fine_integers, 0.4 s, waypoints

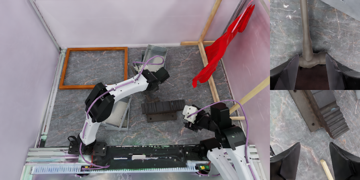R 141 -198 170, 46 66 -60, 89 -34 32, 56. L 323 -8 105, 51 13 -85, 44 -89 13, 49. Camera -165 30 998, 48 4 -88, 5 -100 -2
14130,-19791,17041,-20261,-16439,-12600,5551,32338,-768,10462,-29252,-7379,-8667,4906

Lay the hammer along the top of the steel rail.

14107,-19786,17024,-20259,-16435,-12588,5530,32621,-20,8982,-28499,-8011,-9048,4963
